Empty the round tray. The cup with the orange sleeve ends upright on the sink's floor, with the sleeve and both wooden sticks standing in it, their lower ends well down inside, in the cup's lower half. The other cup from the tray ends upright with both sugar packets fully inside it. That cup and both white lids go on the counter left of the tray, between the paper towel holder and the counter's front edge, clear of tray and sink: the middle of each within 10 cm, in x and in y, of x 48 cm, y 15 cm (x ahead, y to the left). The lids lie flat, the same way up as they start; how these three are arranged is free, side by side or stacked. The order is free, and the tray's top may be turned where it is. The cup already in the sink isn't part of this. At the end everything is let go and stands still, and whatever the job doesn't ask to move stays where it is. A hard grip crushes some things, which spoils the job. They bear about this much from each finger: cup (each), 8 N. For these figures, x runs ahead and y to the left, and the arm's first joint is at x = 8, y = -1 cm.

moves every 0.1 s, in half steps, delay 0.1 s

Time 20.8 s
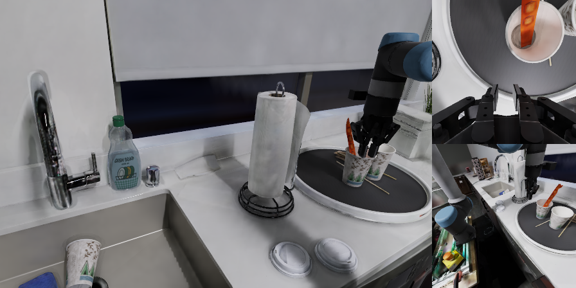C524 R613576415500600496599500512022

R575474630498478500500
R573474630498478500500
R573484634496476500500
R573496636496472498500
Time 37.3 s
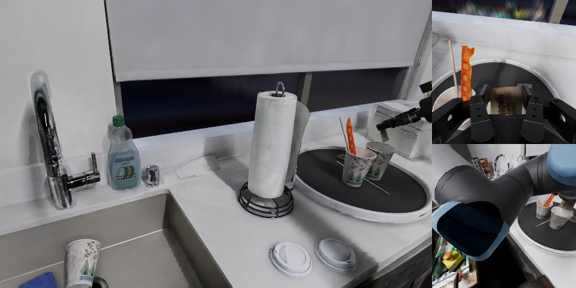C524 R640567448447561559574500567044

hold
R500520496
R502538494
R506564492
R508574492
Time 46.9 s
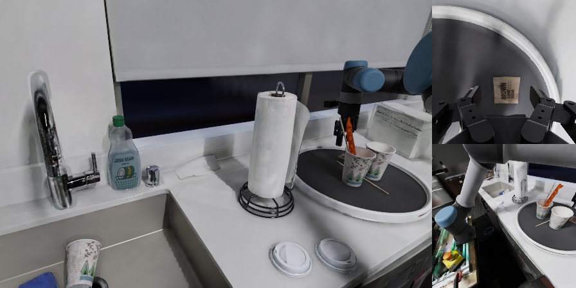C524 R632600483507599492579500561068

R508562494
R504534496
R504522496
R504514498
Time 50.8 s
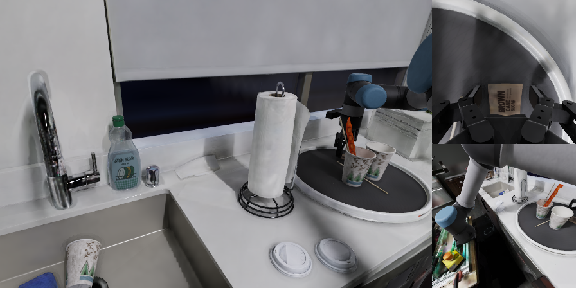C524 R634611482503600496579500561066

R500510498
R500508500
R500508500500500500464
R500506500500500500464
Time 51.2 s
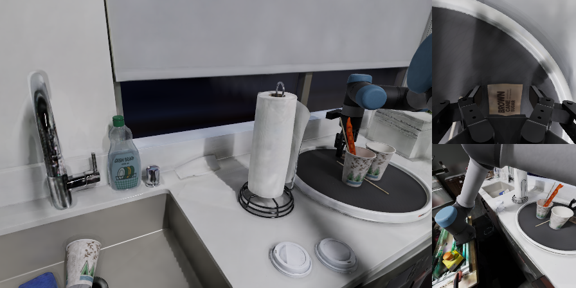C524 R634611482503600496579500562066

R500506498498500500465
R500504498498500500481
R500504500500500500485
R500504500500500500485
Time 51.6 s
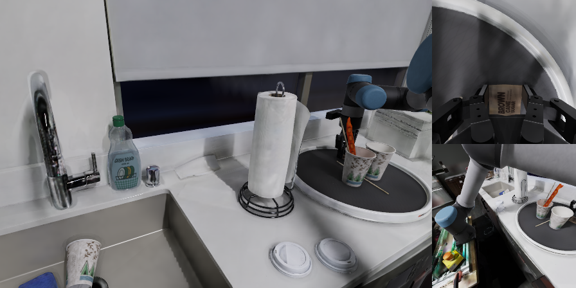C524 R634612482503600496579500562045

R500504498500500500485
R500504498
R500504498
R500504498
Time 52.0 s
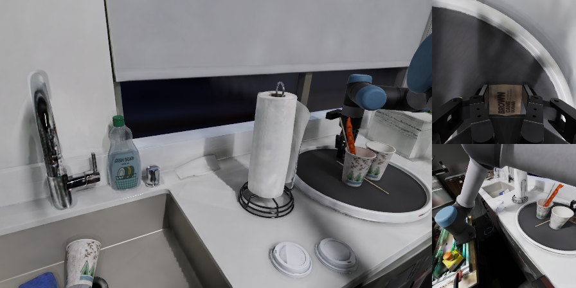C524 R634612482503600497579500562045

R500504498
R500504498
R500504498
R500504498
R500504498
R500504498
R500504498
R500504498
R500504498
R500504498
R500504498
R500504498
R500504498
R500504498
R500486498
R500468498496500498490
R502424496502500502490
R502390494510500508490
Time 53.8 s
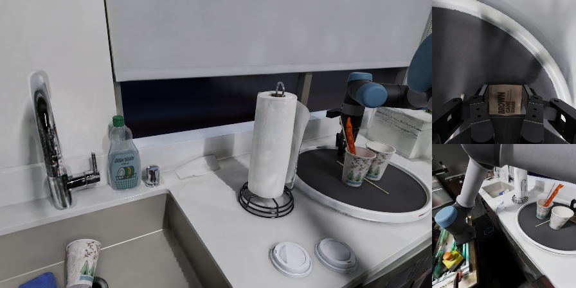C524 R634609482503600495579500562045

R508358482531500523490
R511348472543502533490
R517350450559502543490
R515360438563502547490
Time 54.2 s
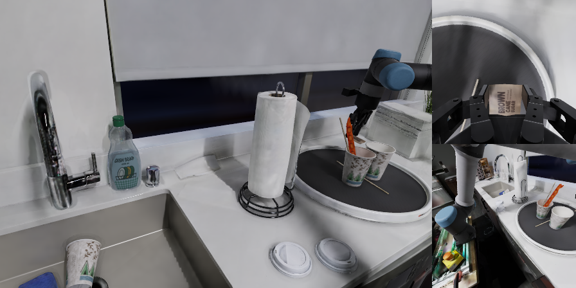C524 R636585478488598515579501561045

R514398412569502550490
R512432400567502551490
R512468392563502547490
R514478400559500543490
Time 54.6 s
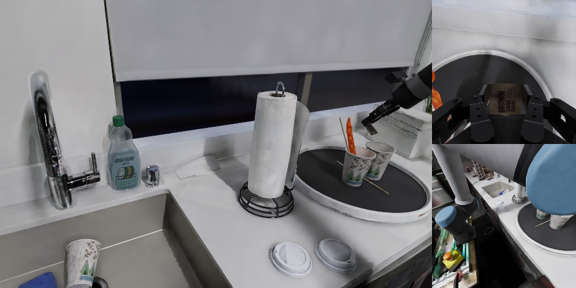C524 R638569462460576552580500560045

R510488424543500531490
R507492446530500521490
R504494478512500508490
R502496490506500504490
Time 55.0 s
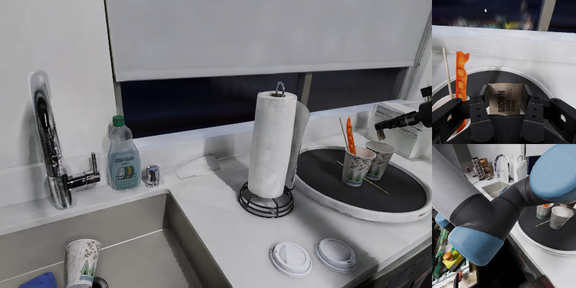C524 R640568449448551569580500560045

R500496500
R498494500
hold
hold
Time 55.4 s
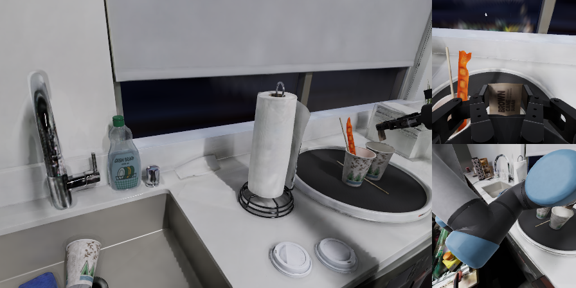C524 R640568449448550569580500560045

hold
R502516498
R504536496
R506562492
R508574490
R506564490
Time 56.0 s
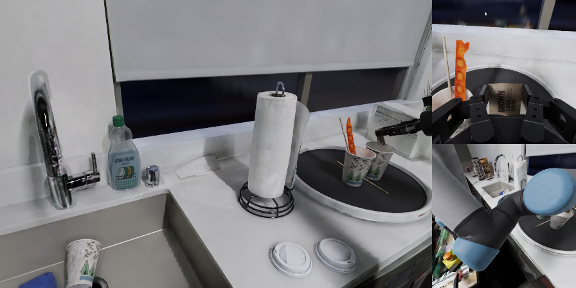C524 R641574448448550569580500560045

R506546494
R502522496500500500514
R502512498500500500511
R500504498500500500511
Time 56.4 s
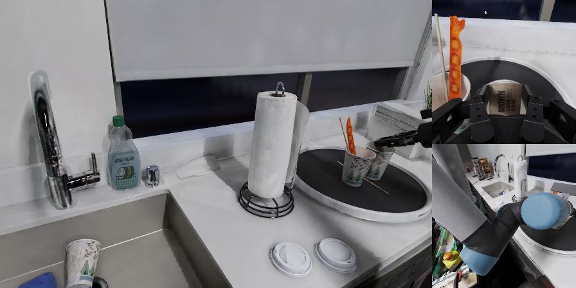C524 R642581447448550569580500560048

hold
hold
hold
hold
